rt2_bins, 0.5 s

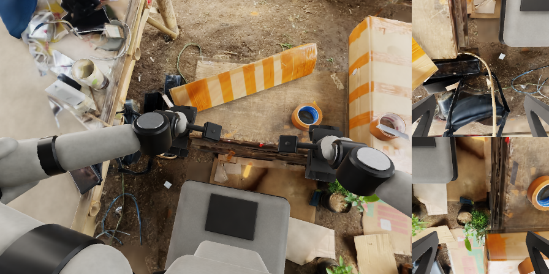R 305 -179 293, 1 -1 -100, 100 1 1, 89. L 300 180 295, -2 0 -100, -100 0 2, 89. Camera 162 28 919, 23 14 -96, 19 -98 -10

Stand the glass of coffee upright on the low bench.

0 128 128 128 128 128 128 2 137 163 146 120 121 163 3
